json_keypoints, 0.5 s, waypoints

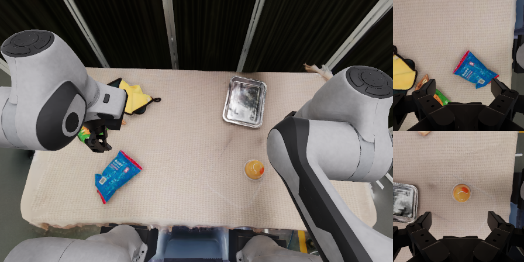R 325 -254 284, 0 0 -100, -100 0 0, 85. L 324 247 313, -3 0 -100, -100 1 3, 85. Camera 122 -9 874, 37 2 -93, 7 -100 0
{"right": {"points": [324.6, -253.4, 404.3, 377.4, -254.0, 284.4, 272.4, -253.7, 284.1]}, "left": {"points": [328.0, 246.7, 433.0, 271.5, 247.5, 314.9, 376.3, 246.3, 311.3]}}

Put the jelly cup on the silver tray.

{"right": {"points": [323.8, -237.3, 204.2, 367.9, -237.8, 80.8, 263.2, -237.0, 88.0]}}
